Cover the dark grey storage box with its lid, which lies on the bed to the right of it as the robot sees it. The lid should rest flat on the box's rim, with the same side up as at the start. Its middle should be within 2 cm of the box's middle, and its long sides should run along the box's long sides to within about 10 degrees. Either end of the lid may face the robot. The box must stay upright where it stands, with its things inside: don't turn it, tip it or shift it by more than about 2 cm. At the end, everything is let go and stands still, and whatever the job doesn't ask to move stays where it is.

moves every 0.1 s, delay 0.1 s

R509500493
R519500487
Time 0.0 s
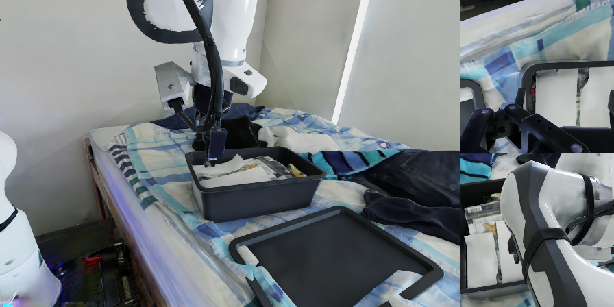C523 R488552369485595526469471590088e382469325

R531501478499499498492
R541500472499499497492
R545501471498498497494
R548501470497498497493
R549502470497498497493
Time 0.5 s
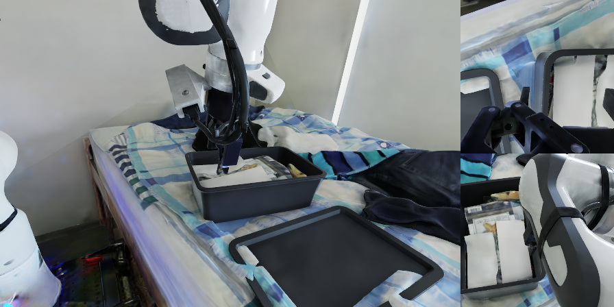C523 R497552362487596526469471590079e388468326

R550503469497498496494
R540502476497498497500
R540502476497498497491
R542502476498497496491
R546503472498497496491
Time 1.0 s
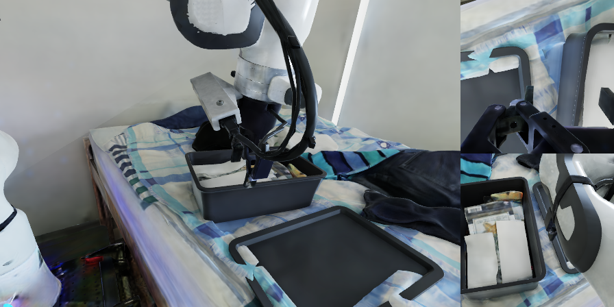C523 R510554353490597523467474591069e398468331

R538502477499498497500
R539504478499498497491
R542505478499498496491
R546505475499498495493
R539504480499498496500
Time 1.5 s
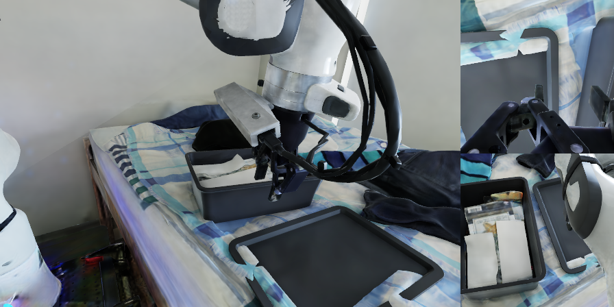C523 R522556344493598521464478591055e407469334

R540505479499498496491
R542507478499498496491
R546508475499498495493
R539506479499498496500
R540508478499498496493
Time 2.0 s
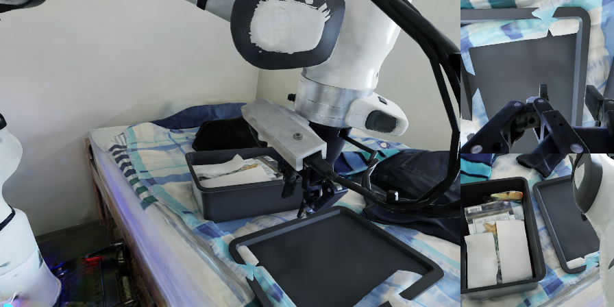C523 R533560335497598519462482591046e418472337

R542510477499498496493
R546511474499498496495
R538509479499499497500
R539512478499498497496
R541514478499498496500
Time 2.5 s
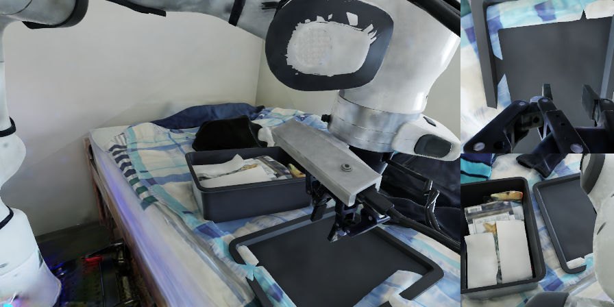C523 R545564327499599517461484591039e428477339

R545516475499498495500
R537513479499498496500
R537516480499498497500
R537518481499498497500
R538519481500498497500
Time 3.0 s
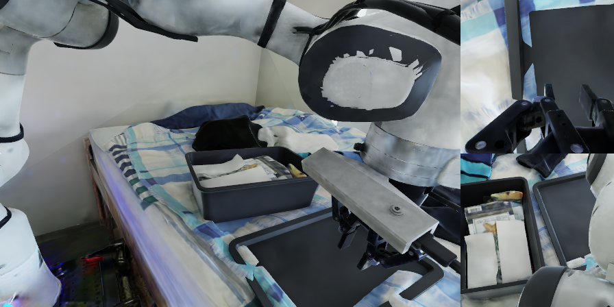C523 R555571319502599515460486591035e439483340

R532515485500498497500
R529515488500499497500
R525513491500499497500
R523511493501499497500
R520509494
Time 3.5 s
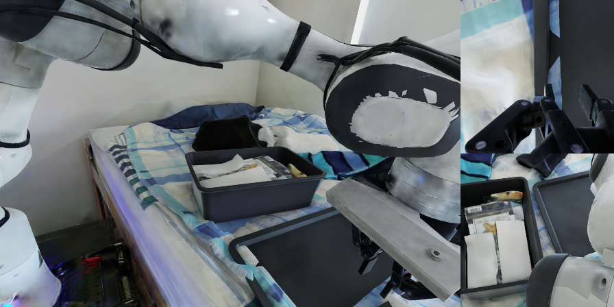C523 R562578314502599514460488591035e447490339

R519507494
R517506495
R515506496
R514506497
R514506497
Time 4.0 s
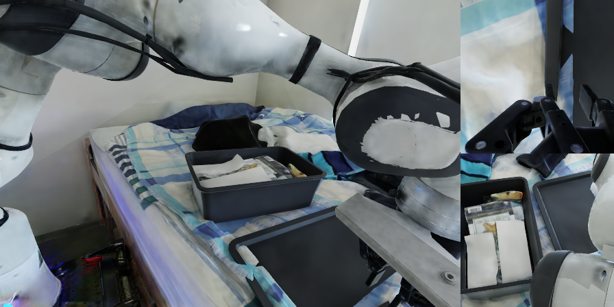C523 R565582312502599515460488591035e450493338

R513504498
R512502498
R511499499
R510498499
R510497499
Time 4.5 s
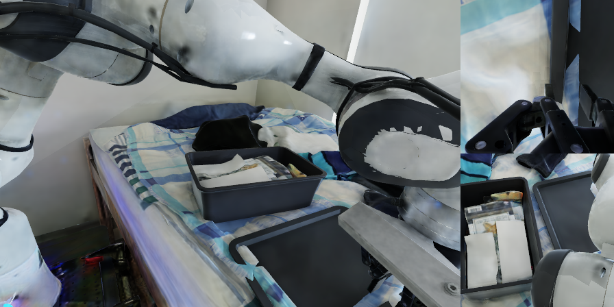C523 R566585312502599514460488591035e451495338

R509497500
R508498499
R505499499
R503500500
hold
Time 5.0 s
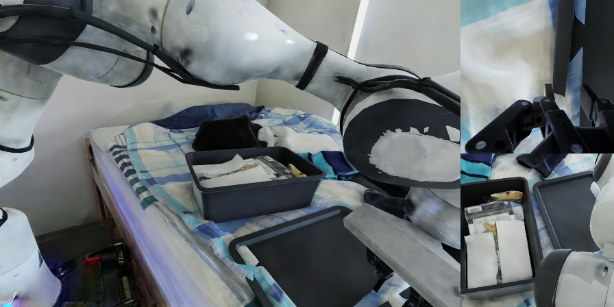C523 R568584312504599516459488590035e452496337

hold
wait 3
R497508500
R495516501
R494519502
R494521502
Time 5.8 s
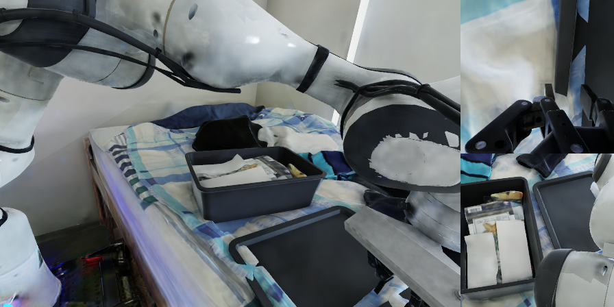C523 R569586312505599515459488590035e453496337

R494519502
R494515502
R494513500
R494514499
R494517498
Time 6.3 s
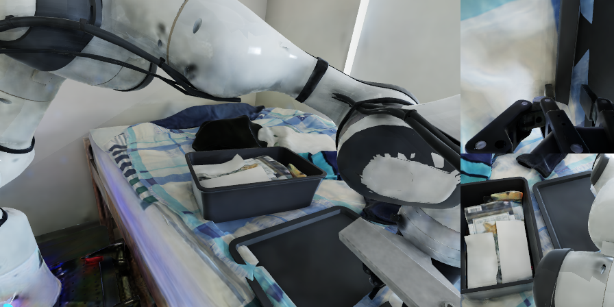C523 R569590313505599516459487590035e453497338

R495518497
R495518495
R496513495499501500465
R496513495499501500465
R495513496499501501467
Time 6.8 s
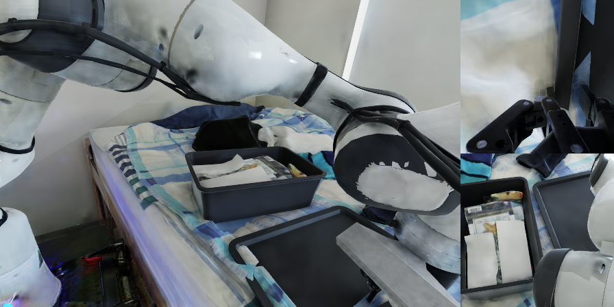C523 R569592313505599516459487590028e453497338

R493513500499500502477
R493513500499500502480
R493513500499500502480
R492513500499500502480
R492513500
R492513500
R492513500
R492513500
R492513500
R492513500
R492513500
R492513500
R492513500
R492513500
R492513500
R492513500
R492501500
R491489500
R490479500
R489469500
R487460500499501502490
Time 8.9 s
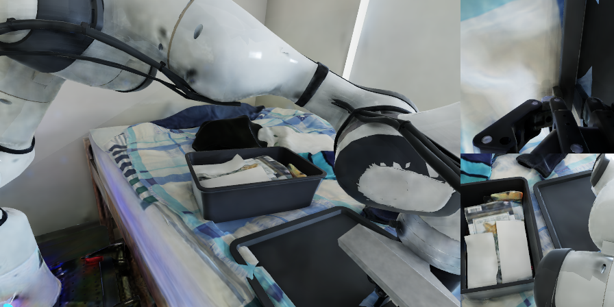C523 R570591312506599516459488590019e453497337

R484456499499502503490
R482452500499505503490
R480449501499506504490
R479443503499508504490
R478437505499509504490
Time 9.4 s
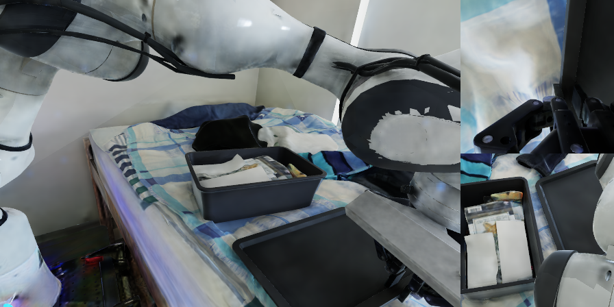C523 R569577312508598516461488591017e449493337

R476431507499509504490
R475428508499508504490
R475437508498506504490
R476447506498504504490
R480467504498503504490
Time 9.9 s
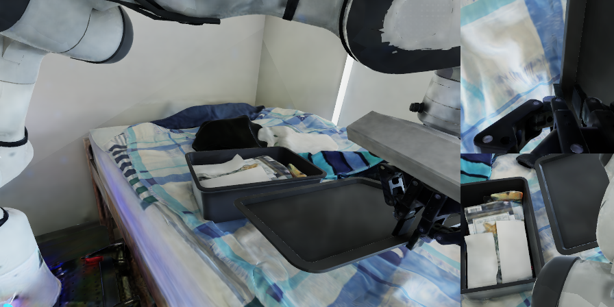C523 R566554315510598516467488594017e443487337

R483482501498503505490
R486493499498503505490
R487496498498503505490
R488496498498503504490
R488496498498502504490
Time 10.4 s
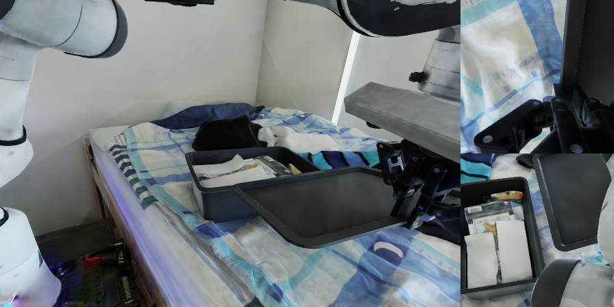C523 R564548316509598516468487594017e441486337

R490496499498502503490
R493496500
R495496501
R497497501
R498498500
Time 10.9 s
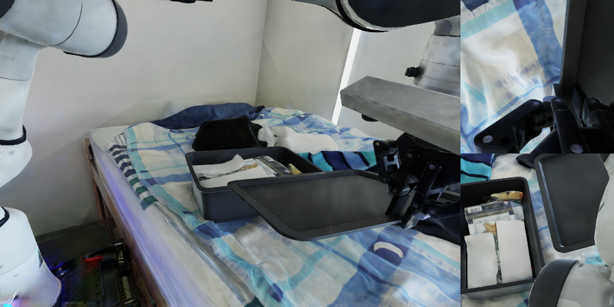C523 R562548315506599514470488595017e441485337

hold
hold
hold
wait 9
R496500508
R493499515501499500490
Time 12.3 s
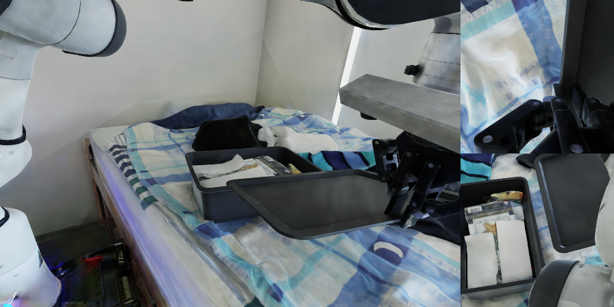C523 R561547315506599514470488595017e440485337

R486498527502499500490
R481497536503500500490
R485498529
R483498532502501500490
R482499533503502500490
